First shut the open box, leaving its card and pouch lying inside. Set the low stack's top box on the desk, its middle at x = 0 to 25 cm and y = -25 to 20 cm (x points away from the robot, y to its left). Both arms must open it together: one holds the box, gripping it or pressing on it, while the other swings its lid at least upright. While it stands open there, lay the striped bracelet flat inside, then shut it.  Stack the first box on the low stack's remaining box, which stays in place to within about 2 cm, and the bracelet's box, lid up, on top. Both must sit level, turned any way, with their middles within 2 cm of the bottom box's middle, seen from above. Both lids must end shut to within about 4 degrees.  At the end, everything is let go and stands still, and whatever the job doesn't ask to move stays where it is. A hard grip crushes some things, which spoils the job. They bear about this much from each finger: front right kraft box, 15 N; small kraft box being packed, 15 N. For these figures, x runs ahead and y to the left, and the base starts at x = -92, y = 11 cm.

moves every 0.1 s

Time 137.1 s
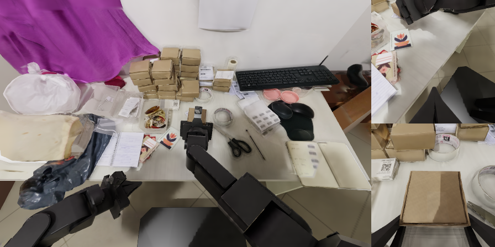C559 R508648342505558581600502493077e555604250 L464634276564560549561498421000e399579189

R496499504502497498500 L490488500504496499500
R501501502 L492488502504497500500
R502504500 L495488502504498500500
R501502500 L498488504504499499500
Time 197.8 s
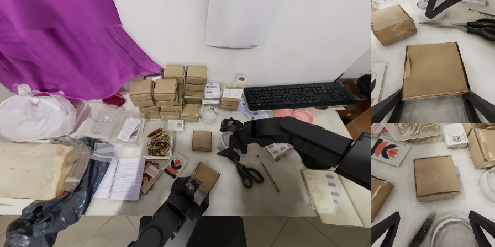C559 R534646314434574514521500598098e618574265 L514655277552558562576500436080e431604200

R485509507500501500500
R485513507
R490513505
R495513504
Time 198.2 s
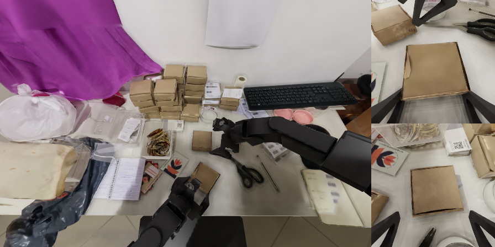C559 R527648316433573514521500598098e613577267 L514655277552558562576500436080e431604200

R497511503
R496511501
R496510501
R498509501
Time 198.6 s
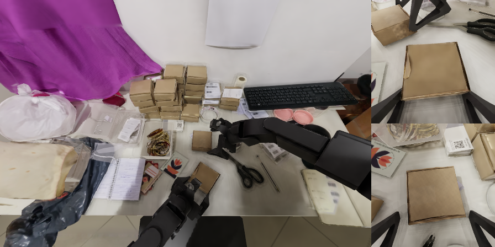C559 R525651317434573514521500598099e610579269 L514655277552558562576500436080e431604200

R498509501
R497509502
R496508501
R497506500
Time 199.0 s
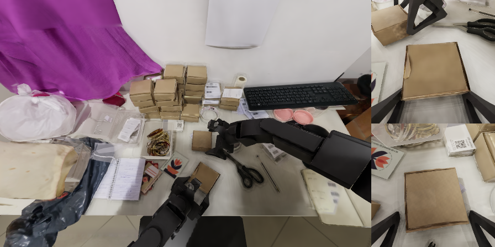C559 R524652317434573514521500598099e608580269 L514655277552558562576500436080e431604200

R501505500
R502504501
R502504501
R502504500
R501504500
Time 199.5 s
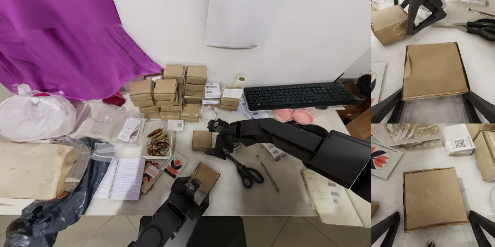C559 R524653317434574515522500598098e608580269 L514655277552558562576500436080e431604200

R500503500
R500502499
hold
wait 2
R500501500500500500495
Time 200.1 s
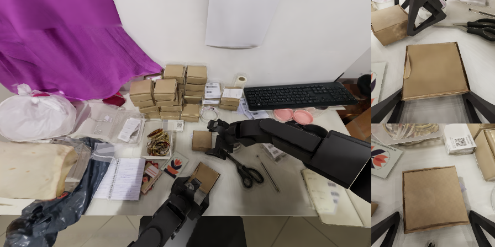C559 R524653317434574514522500598098e608580269 L514655277552558562576500436080e431604200

R500501499499500500495
R500501500499500500495
R500500500500500500495
R499499500500501500495
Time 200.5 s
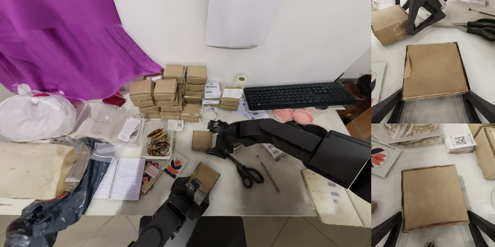C559 R524654318435574515522500598090e608580269 L514655277552558562576500436080e431604200

R499499500500500501495
R499499499500500501495
R499500500500500500495
R500500499500500500495
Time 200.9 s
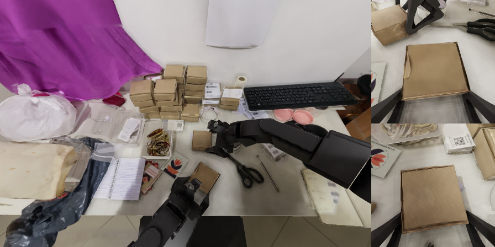C559 R524654318434574515522500597084e608580269 L514655277552558562576500436080e431604200

R499499500500500500495
R500500500500500500495
R500500500500500500495
R500500500500500500495
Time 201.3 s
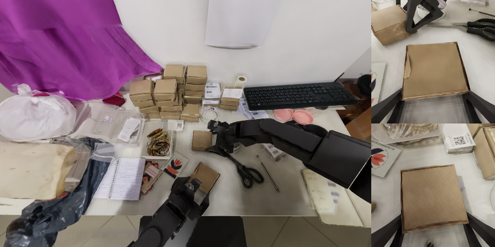C559 R524654318435574515522500597077e608580269 L514655277552558562576500436080e431604200

hold
hold
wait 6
R500495500500500500495
R500490500500500500508
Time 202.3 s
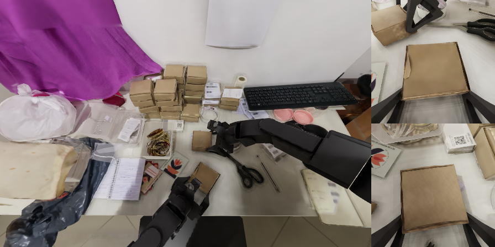C559 R524653317435575514522501598076e608579270 L514655277552558562576500436080e431604200

R501473506
R501457514
R500460531503503501500
R495473540504506501500
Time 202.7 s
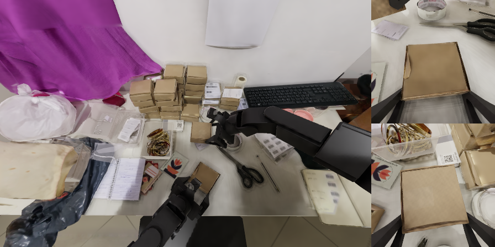C559 R523641323435574516524501597076e609577272 L514655277552558562576500436080e431604200

R494487530501506500500
R488494529500506500500
R489496535501507500500
R492495535501507500500
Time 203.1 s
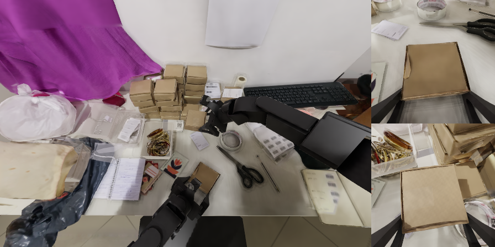C559 R517639334436574521531500595076e603576277 L514655277552558562576500436080e431604200

R495498535500505500500
R499502534
R502503530
R503505524
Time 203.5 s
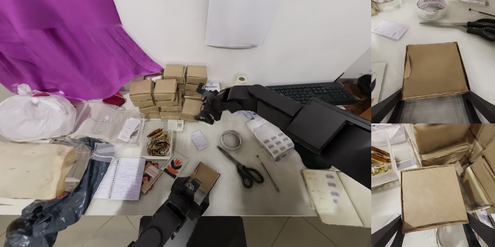C559 R515638345436573523534500594076e596575284 L514655277552558562576500436080e431604200

R504508519
R504508513
R504507510
R503509508
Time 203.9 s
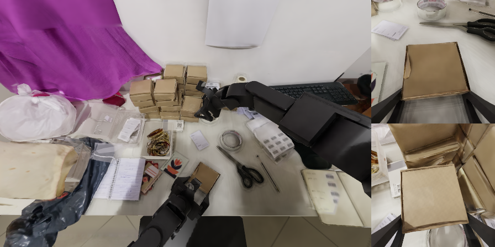C559 R515640350436573523535501594076e592573287 L514655277552558562576500436080e431604200

R502507506
R501506505
R501506504
R502506504
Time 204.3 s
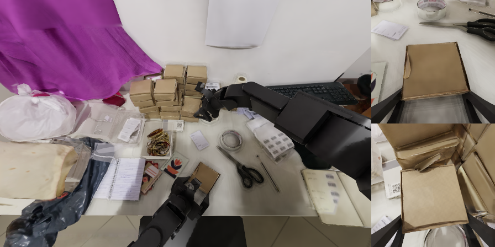C559 R514643351436573523535501594076e589573288 L514655277552558562576500436080e431604200

R502506503
R502506503
R502506502
R502505502
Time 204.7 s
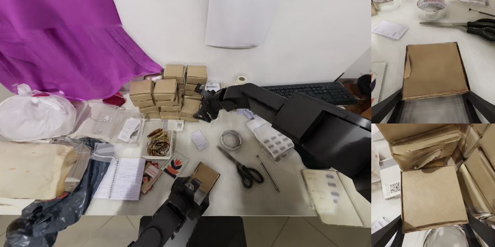C559 R514645351436574523535501594076e588574289 L514655277552558562576500436080e431604200

R502503502
R502501502
R502500502
R502500502
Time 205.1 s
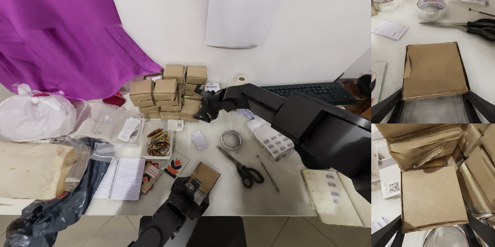C559 R514646351437574523535501594076e587574289 L514655277552558562576500436080e431604200

R502500502
hold
hold
hold
hold
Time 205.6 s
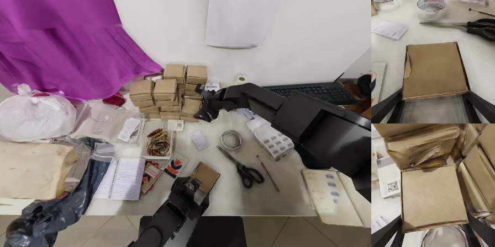C559 R514646352437574524535500594076e587573289 L514655277552558562576500436080e431604200

R500500500500500500521 L500500500500500500495
R500500500500500500521 L500500500500500500508
R500500500500500500512
hold
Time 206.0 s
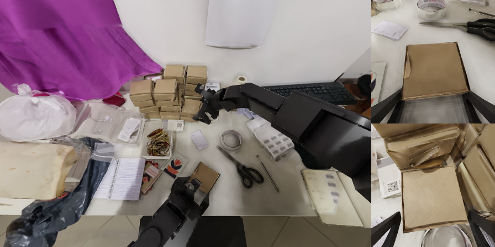C559 R514646352437574524535500594095e587573289 L514655277552558562576500436080e431604200

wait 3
R503499499 L500496500
R505498498 L500492500
R509497496 L500479506500493500500
R511495494 L499466513501486499500
R513496496 L505467511502489497500
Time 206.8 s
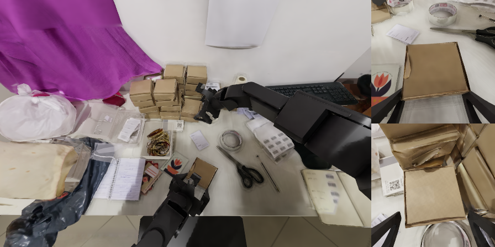C559 R516644351437574524534499594095e589573289 L513648279545560567583501444080e434604198

R514497494 L505473518502490497500
R514496491 L495479530502487499500
R514496491 L497480531502488498500
R521491487500500503500 L498482533502489499500
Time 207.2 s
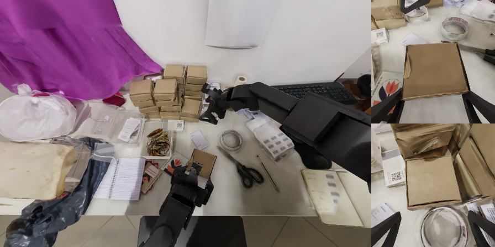C559 R520643350437574523534499594095e594572287 L513644285536560572589500455080e441605197

R524484480501500505500 L495484539502488500500
R529481477502501505500 L495485542502487499500
R519487483501500503500 L497491527502492499500
R515486484501500504500 L497496523500493500500
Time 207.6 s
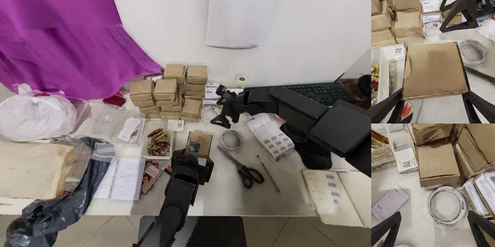C559 R531639343435572524534500594095e606572279 L512637300526557578595500469080e449608203

R517481482502500506500 L493497529499490501500
R523481477502499505500 L495493535501489500500
R523488485 L497492528502492500500
R509492493 L497498519500493501500e505503522
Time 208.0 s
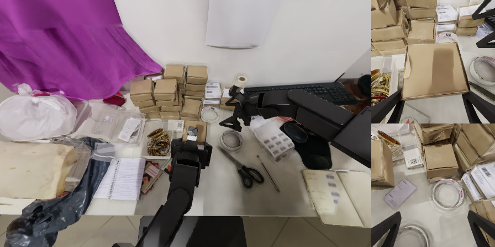C559 R538633338432568526535499594095e616569272 L508635311513557581599500484080e456610210

R499495496 L497500517499494501500e502502523
R497497496 L504497518500498500500
R498498496 L501498514500497500500
R499498496 L501501510499496500500
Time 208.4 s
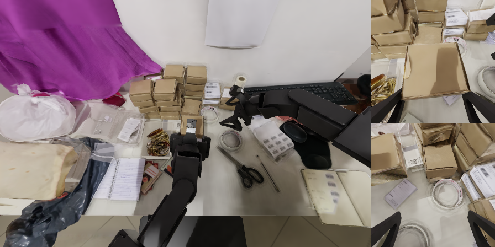C559 R538632338431568526534499594095e616569272 L508634316508558581599501489080e457611216

R499498497 L501500510499497500500e500500517
R500499498 L499498511500497500500e495500519
L502498509501499501500
L500502506
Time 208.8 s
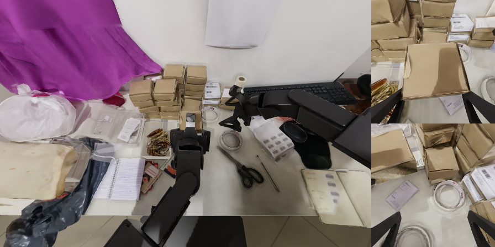C559 R537632337430567526534500594095e616569272 L507632320504557582600500494080e458611221

L501503505499499501500
L500500506
L501500503e497500509
L502501501e497500507
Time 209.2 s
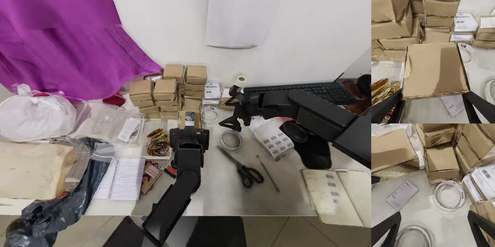C559 R537632337430567525534500594095e616570272 L506633321502558582600501497080e458611222

L504501501
L500503500
L500503500
hold
